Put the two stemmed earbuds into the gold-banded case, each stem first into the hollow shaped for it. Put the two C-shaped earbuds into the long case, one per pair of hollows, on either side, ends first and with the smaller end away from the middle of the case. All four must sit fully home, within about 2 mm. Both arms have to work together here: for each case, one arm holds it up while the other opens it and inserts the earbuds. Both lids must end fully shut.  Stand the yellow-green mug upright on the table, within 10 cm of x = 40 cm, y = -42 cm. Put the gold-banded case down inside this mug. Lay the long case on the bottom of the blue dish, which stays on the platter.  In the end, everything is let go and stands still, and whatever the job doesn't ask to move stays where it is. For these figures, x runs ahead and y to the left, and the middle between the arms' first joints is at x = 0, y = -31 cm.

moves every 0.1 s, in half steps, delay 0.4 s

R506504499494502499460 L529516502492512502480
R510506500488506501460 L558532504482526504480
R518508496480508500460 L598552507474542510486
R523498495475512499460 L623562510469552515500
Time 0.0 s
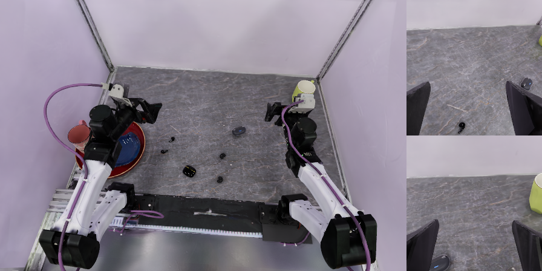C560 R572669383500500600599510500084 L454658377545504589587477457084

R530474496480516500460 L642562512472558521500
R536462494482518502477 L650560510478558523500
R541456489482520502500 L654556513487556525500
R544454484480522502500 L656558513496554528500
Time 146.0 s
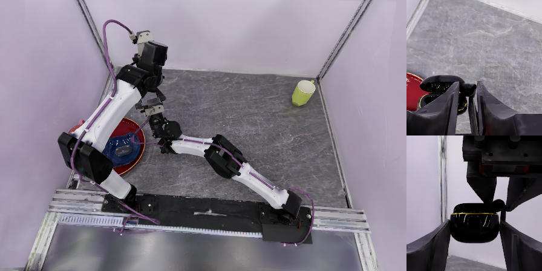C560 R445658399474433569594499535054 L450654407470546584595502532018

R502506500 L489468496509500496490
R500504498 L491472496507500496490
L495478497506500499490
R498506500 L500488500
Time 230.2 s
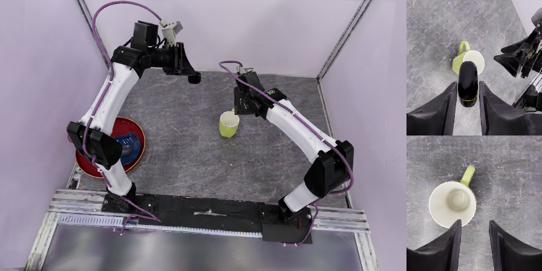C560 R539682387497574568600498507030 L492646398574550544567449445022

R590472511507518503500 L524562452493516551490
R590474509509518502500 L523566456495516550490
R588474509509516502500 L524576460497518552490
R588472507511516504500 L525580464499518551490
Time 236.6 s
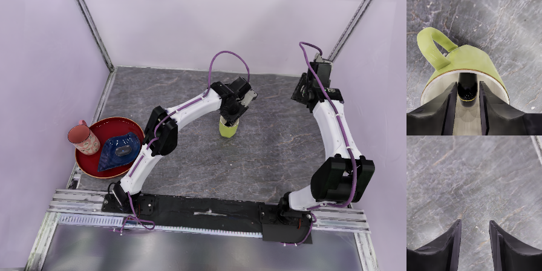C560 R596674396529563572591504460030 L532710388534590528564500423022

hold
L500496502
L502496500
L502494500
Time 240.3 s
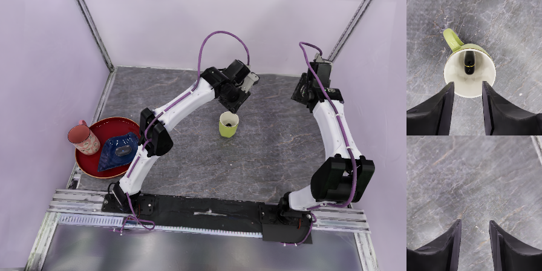C560 R596674395529564572591504460030 L532687389542584535564500423029

L498490498
L500490498
L498490498
L500490498
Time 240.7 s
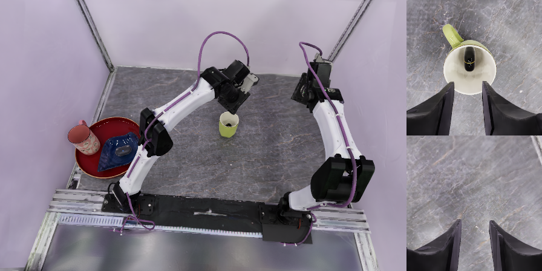C560 R596674395529564572591504460030 L531687388541585534564500423029

L498492500
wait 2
L500506500
L502506500
L502506500
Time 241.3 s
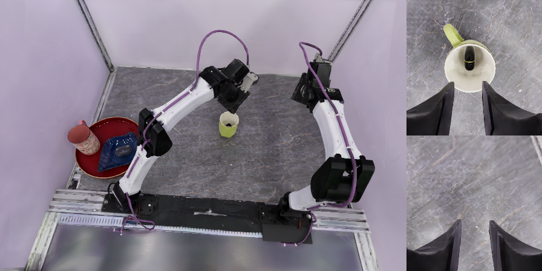C560 R596674395529564572591504460030 L530686388542584534564500423029

L500506500
L500506500
L500506500
L500506500
L500506500
L500504500
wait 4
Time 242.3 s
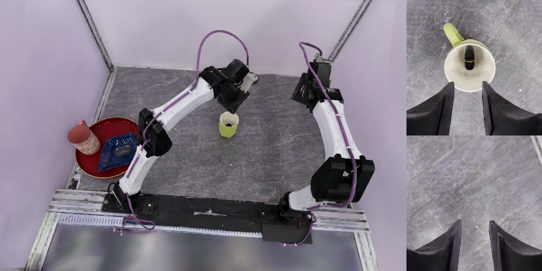C560 R596674395529564572591504460030 L530686388541584534564500423029

hold
hold
hold
hold
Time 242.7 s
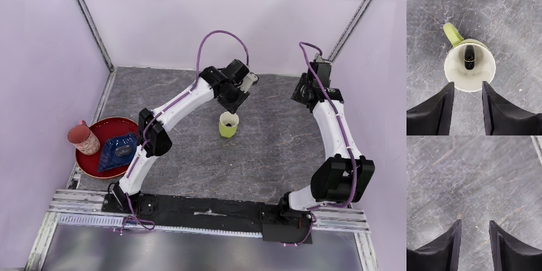C560 R596674395529564572591504460030 L530686388541585534564500423029

hold
hold
hold
hold
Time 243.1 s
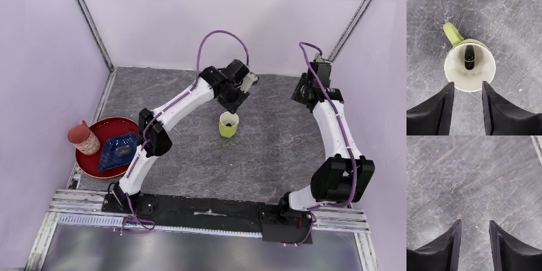C560 R596674395529564572591504460030 L530686388541585534564500423029

hold
hold
hold
hold
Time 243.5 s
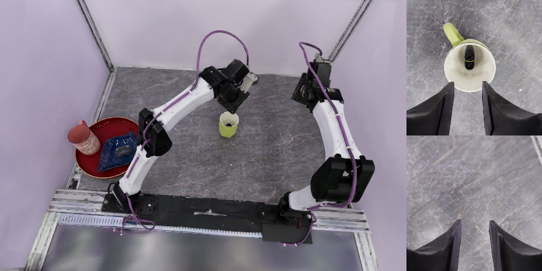C560 R596674395529564572591504460030 L530686388541585534564500423029

done
